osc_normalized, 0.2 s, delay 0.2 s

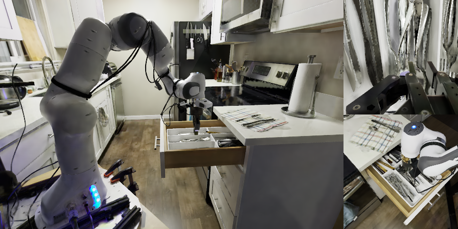R 624 -53 -85, 0 0 -100, 74 67 0, 22. Camera -134 -568 361, 68 64 -34, 68 -73 -1

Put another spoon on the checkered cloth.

[-0.003, 0.000, -0.034, 0.006, -0.001, 0.000, 0.51]
